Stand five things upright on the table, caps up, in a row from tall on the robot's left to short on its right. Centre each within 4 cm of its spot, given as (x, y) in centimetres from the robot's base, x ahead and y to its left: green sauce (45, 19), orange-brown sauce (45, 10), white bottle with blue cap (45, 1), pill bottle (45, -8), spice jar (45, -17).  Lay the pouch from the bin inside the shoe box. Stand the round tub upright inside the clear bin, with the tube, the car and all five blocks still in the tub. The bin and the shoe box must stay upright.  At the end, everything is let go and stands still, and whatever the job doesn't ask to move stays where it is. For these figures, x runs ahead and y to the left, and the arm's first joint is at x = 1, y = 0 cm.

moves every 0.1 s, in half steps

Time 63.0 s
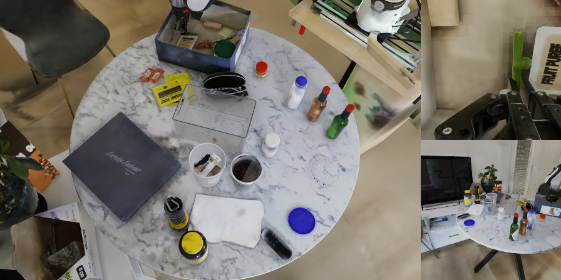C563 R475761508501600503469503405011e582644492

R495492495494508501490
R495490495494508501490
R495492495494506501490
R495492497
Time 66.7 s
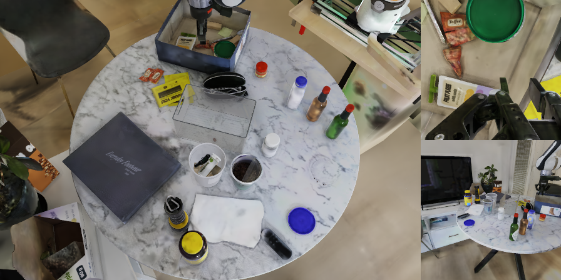C563 R496727465503600499498499400031e599604475

R601458348501454506539
R597462349501452506537
R591466346500452508528
R586470345500452508519
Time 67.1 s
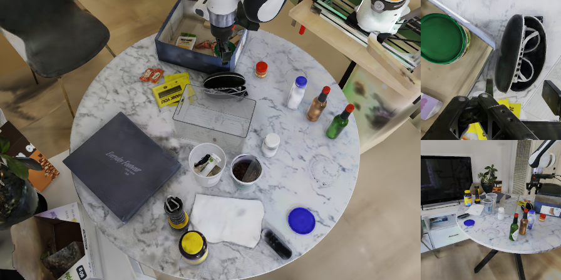C563 R515721437504600500523499403066e610594469

R584472346500454508510
R582476344500454508500
R577480341500454508500
R575486339498454509500
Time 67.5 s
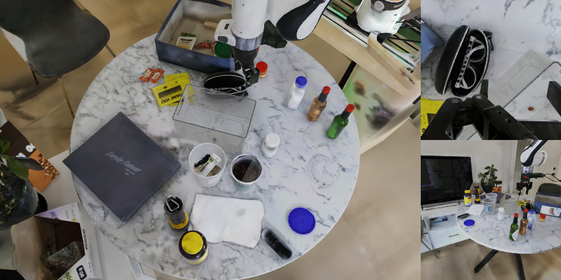C563 R531718411503600501545499411071e617591463

R572490338498454509500
R570500338497456507500
R568508335497456507500
R553524344497460507500
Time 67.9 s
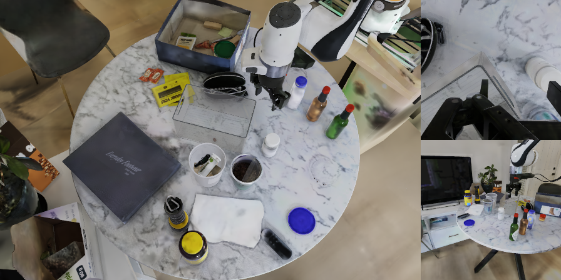C563 R548717388503600501564499423071e622592457

R539542353497464507500
R517562384499472506500
R497576409497478507500
R479570437497486507500
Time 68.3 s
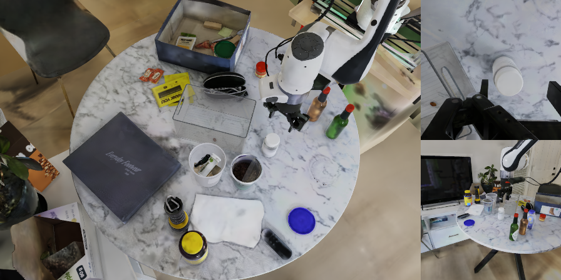C563 R558724374503600502574499432071e622596451

R468558456497492507500
R464536467495496507500
R463518469495496507500
R465508470495496505500
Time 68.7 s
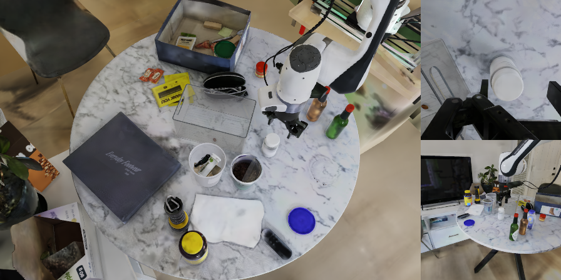C563 R558730372503600502575499433071e620600448

R468504472495496505500
R468506474495496505500
R471508477497498505500
R474508481
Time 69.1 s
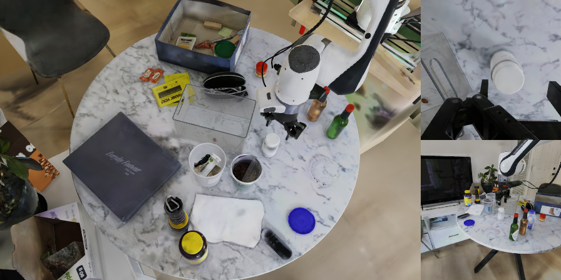C563 R556729370502600501575500434071e620601448

R481508486
R488506490
R495502495
hold
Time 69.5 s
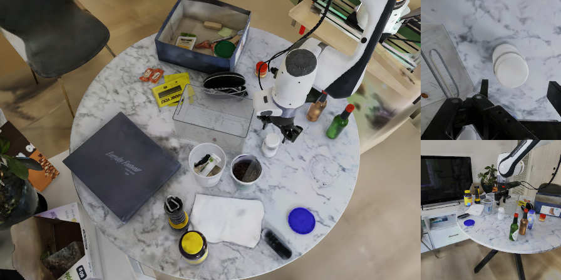C563 R553731368500600500576500434071e618603446

R502496502
R503496504
R505496503
R505496503
R505496503
R505496503
R505496503
R505496503
R505496503
R505496503
R505498505
